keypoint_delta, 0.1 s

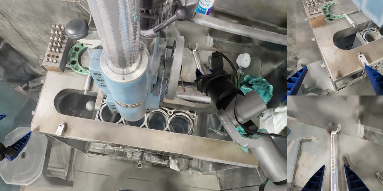R 223 847 376, -15 64 75, 98 0 19, 33. L -405 763 147, 45 57 69, 85 -2 -53, 102. Camera 878, 0 95 31, 100 0 0

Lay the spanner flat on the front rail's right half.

R500504500504500501496500499
